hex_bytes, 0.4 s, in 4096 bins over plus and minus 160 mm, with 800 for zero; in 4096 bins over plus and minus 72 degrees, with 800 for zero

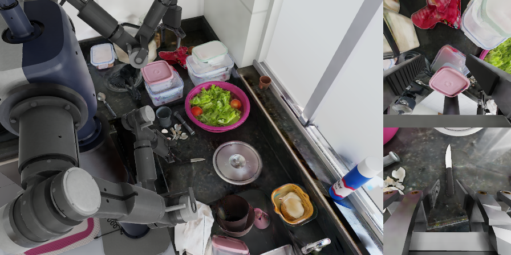R -59 1021 561, 47 88 7, 12 1 -99, 33. L -100 807 1061, -8 100 -2, 86 6 -50, 74. Camera 1068, 0 82 58, 100 0 0

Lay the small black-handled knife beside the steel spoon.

7E480792B8137FD7F4923800800800800800800031
